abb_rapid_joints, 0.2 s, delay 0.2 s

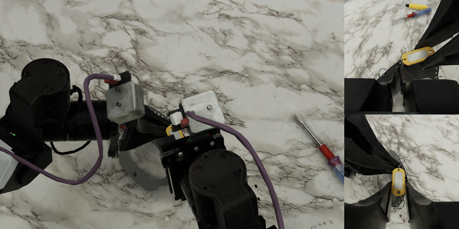R joints 50 100 59 18 7 2, 338 63 126, 67 61 -41, 67 -74 0, 20. L joints -14 100 36 48 47 10, 365 95 98, 46 -87 -19, -88 -47 2, 3. Camera 134 -4 755, 36 14 -92, 37 -93 0
T_ROB_R: MoveAbsJ [49.8,100.3,58.7,17.7,6.6,2.2], vmax, fine, tool0;
T_ROB_R: g_MoveTo 20.5;
T_ROB_L: MoveAbsJ [-14.5,99.6,36.0,47.9,47.2,10.2], vmax, fine, tool0;
T_ROB_L: g_MoveTo 2.9;

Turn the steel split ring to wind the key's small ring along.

T_ROB_R: MoveAbsJ [50.1,99.4,55.5,19.7,7.2,2.5], vmax, fine, tool0;
T_ROB_R: g_MoveTo 0.0;
T_ROB_L: g_MoveTo 0.0;
